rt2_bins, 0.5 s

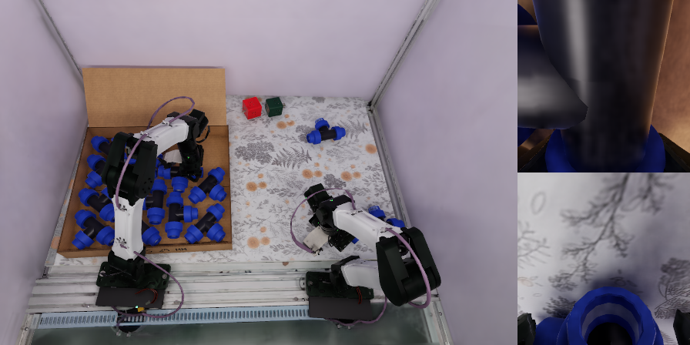R 164 -295 27, 12 -33 -94, 74 66 -14, 87. L 349 173 36, -8 -7 -99, 99 5 -9, 55. Camera -182 3 989, 50 -5 -87, 3 -100 7

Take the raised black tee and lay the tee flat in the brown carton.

0 128 128 128 128 128 128 19 128 130 127 129 128 129 146
